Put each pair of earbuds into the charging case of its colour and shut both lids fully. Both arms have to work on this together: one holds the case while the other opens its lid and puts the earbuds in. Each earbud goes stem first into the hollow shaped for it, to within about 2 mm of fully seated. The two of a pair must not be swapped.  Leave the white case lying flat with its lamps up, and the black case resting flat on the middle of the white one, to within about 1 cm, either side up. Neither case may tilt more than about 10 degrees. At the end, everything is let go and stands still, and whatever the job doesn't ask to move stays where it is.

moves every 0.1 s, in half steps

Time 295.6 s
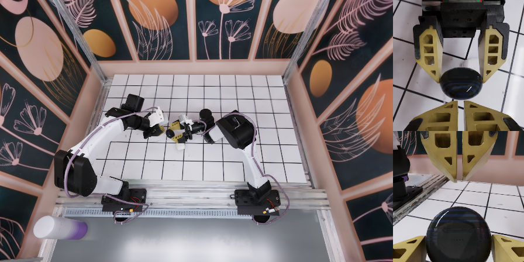C560 R462709372403501475475501597050 L457699370561577515525499403000

R500504500
R500504500
R500504500
R500504500
R500504500
R500504500
R500504500
R500504500
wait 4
R508506500502500494490 L490504504498492502500
R518510499505498486490 L482508507498484504500
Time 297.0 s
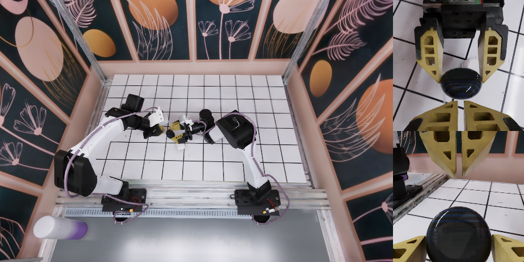C560 R463711372403503475475502597050 L457699370561578515526499403000

R530514499509498474490 L468514510494470508500
R538502498514494465490 L455518512492458510500
R544492494520492461490 L445524513493450512500
R546496492520490457490 L438530511491446514500
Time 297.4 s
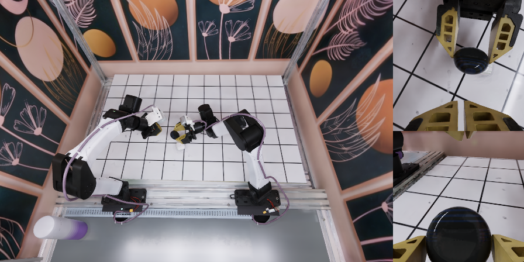C560 R468715374405520477477502597050 L452700372555580522541497409000

R551506488518490453490 L436532511489444517500
R557512481516488449490 L435532513489442517500
R561508477516488449490 L435534513489440517500
R559498477516486451490 L433534513489440517500
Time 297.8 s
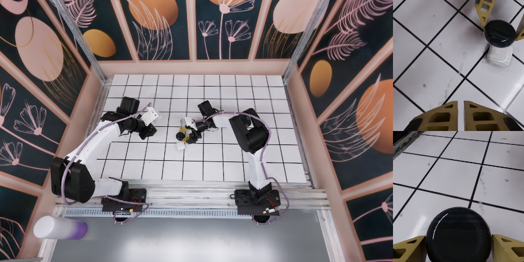C560 R475722374414546477475502597050 L445703373543585529562496422000

R543482478510488467490 L446528511493454512500
R537474484511488473490 L448526508495458512500
R533470488511490477490 L450526506494460510500
R532466492513492479490 L452526504495462512500
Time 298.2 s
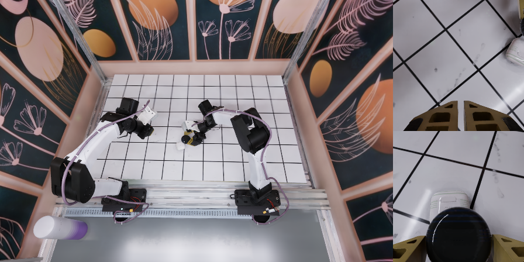C560 R481727372426562476471503596050 L440705375533588533575496435000

R520458495511494487490 L460520504496470510500
R516454495510494490490 L464520502498474508500
R512452499510494492490 L464520500496474508500
R512452499510494492490 L462522500496474508500
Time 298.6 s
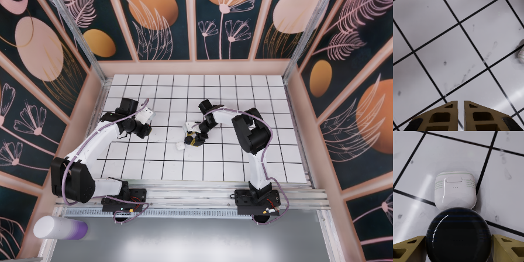C560 R485728372432570477471503596050 L437706376528590534581497442000

R512454497510494492490 L462520502496472510500
R512454497510494492490 L462522500496472510500
R508452498508496496490 L466522498496476510500
R502448500508496500490 L472522497496482508500
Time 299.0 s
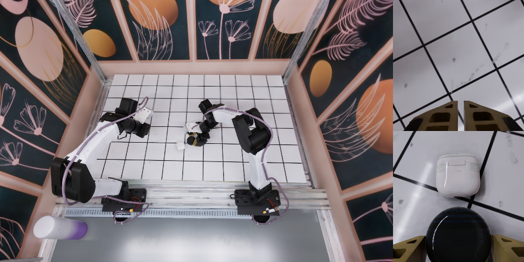C560 R488730372439576478470504595050 L435706377523590536587498450000

R498444498506496506490 L476522495496488506500
R494444498504496508490 L480520495496490506500
R492442498504496510490 L480520493496492506500
R490442498504496510490 L482520493496492506500
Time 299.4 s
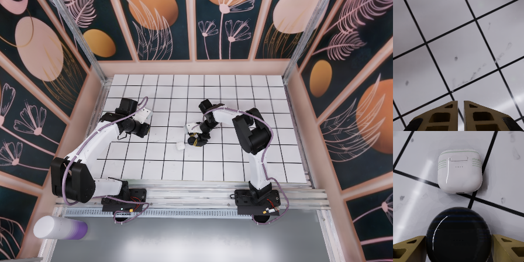C560 R489730372440577478469504595050 L434707376521591536588498452000

R490442498504496510490 L484518495498494506500
R490448500504498510490 L490510498
R492466496500498508490 L494502502
R496488492 L498496504
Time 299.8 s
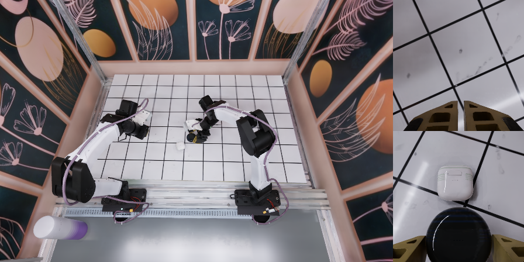C560 R488723373438576481469499595050 L432709375518592535589500454000

R496500492494498502490 L500496504
R496502494 L502496502
R496504498
R498506500
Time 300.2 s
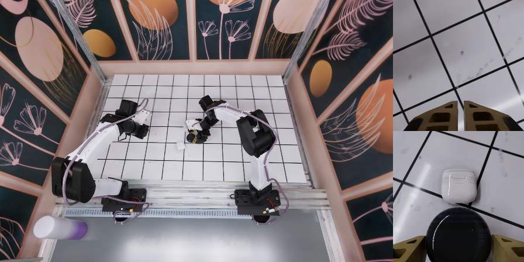C560 R488722372438575479468500595050 L432709376518592536589500455000

R498506500
R498506502
R500508502
R500508502
R500508500
R500508500
R500508500
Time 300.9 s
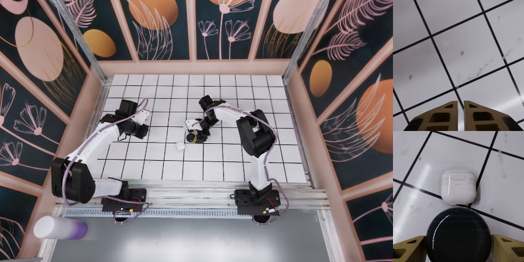C560 R488722372437575479468500595050 L432708376518591536589500455000

R500508502
R500506502
hold
hold
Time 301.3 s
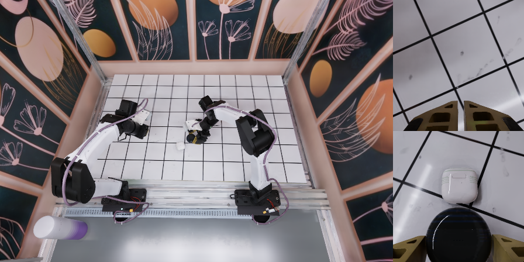C560 R488723372438575478468501595050 L432708376518591536589500455000

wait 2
R486500497
R474504493
R457508488
R447510482
R453512486
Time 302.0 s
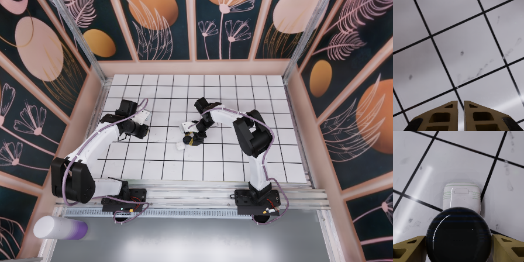C560 R482723370438575477466501594050 L432708376518591536589500455000

R462512492
R470512497500508498490
R472510499502506498490
R474510497502506498490
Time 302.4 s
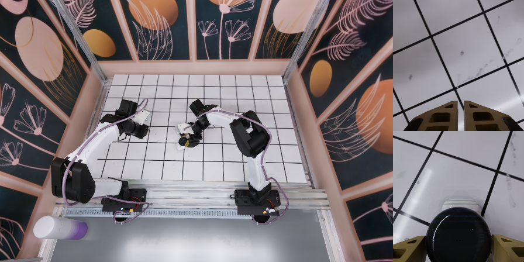C560 R477724368437574477467501594050 L432708376518591536589500455000

R482512497502504496490
R486514499502506496490
R486518499502506494490
R486520499502504494490
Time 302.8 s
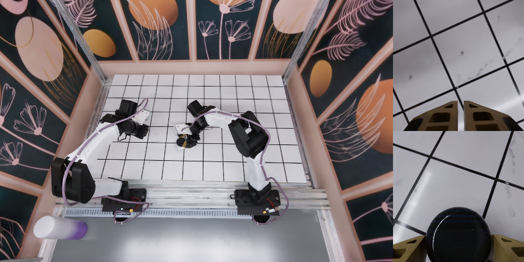C560 R475724368436573477467501594050 L432708376518591536589500455000

R488522497502504494490
R492520498502504494490
R496514502502504494490
R500512502502504494490
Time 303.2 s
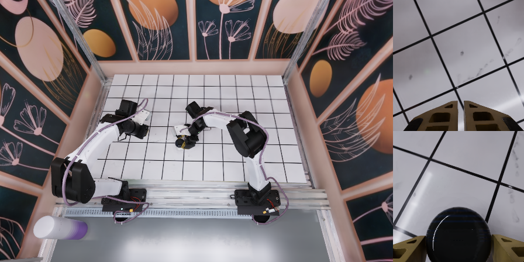C560 R473725367436573477467501594050 L432708376518591536589500455000

R500514502502504494490
R500510502504504494490
R500510502504504494490
R500510502502504496490
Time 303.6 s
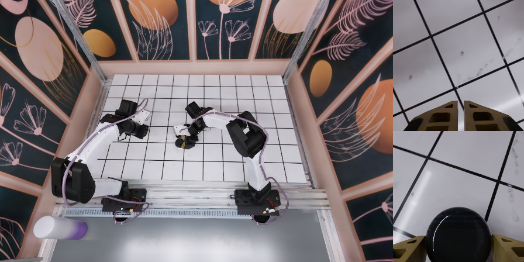C560 R473726367437574478468501595050 L432708376518591536589500455000

R502508500
R504508500
R504508496
R504506496
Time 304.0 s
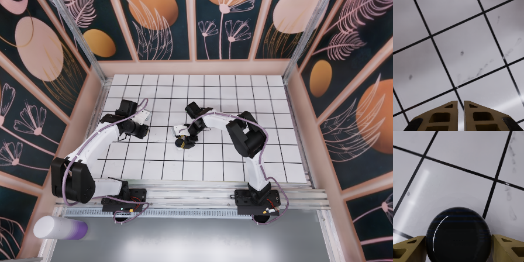C560 R473727368437575479469500595050 L432708376518591536589500455000

R504504496
hold
hold
R500504496
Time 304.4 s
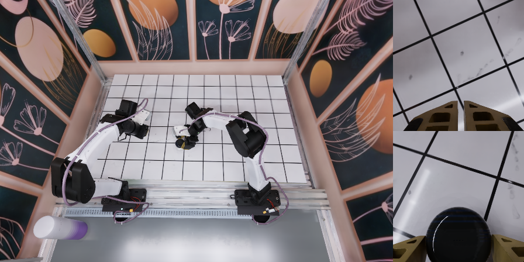C560 R473727368437575479469501595050 L432708376518591536589500455000

R500506494
R500512496
R498514498
R498510500
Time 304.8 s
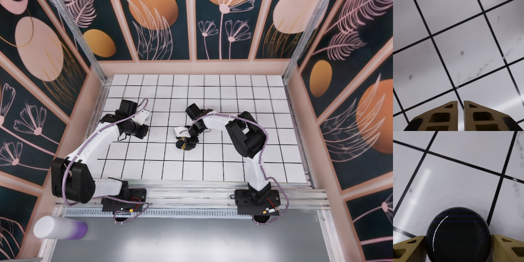C560 R474729367437575479469501595050 L432708376518591536589500455000

R498506502
R500506498
R500506498
R500506498
R500506498
R500506498
R500506498
R500506498
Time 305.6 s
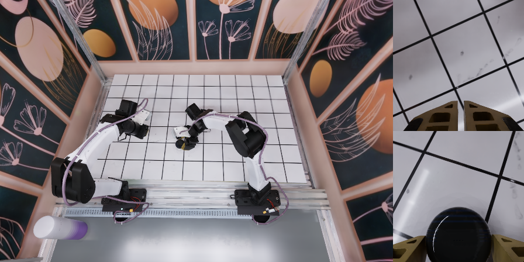C560 R473729367437575479469500595050 L432708376518591536589500455000

R502506498
R502506496
R502506496
R502502498
R502498498
R502498498498500496514
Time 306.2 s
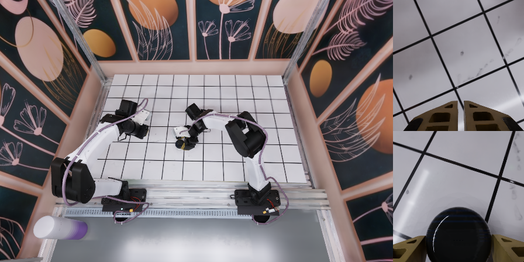C560 R473729367436574479469500595050 L432708376518591536589500455000

hold
hold
R500486502502500500490
R500480504504500502490
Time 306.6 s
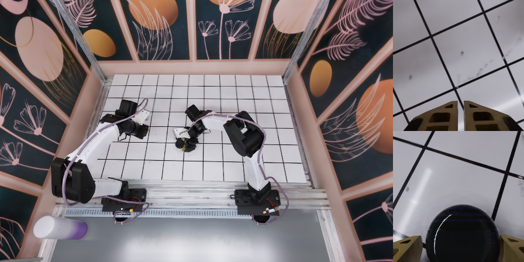C560 R473731367438575478469502595056 L432708376518591536589500455000

R498480506504500502494
R498480506
R498480506
R496478506
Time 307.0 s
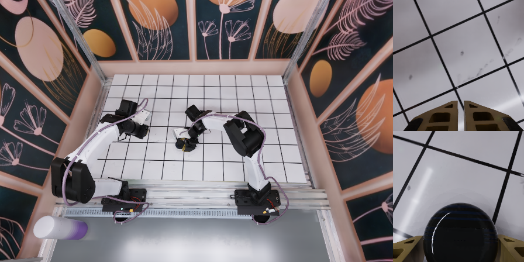C560 R474731366438575477469503595053 L432708376518591536589500455000

R496478508506500504524
R496480506506500504524
R496482506504500504513
R496490504
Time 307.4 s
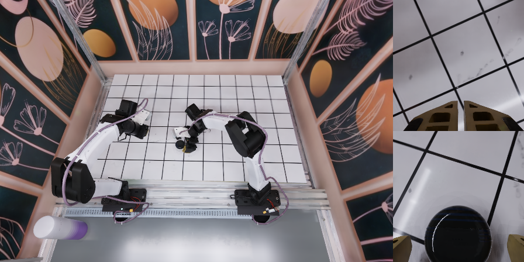C560 R474729367438575479469501595076 L432708376518591536589500455000

R498498502
hold
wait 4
R508480502
R514456505
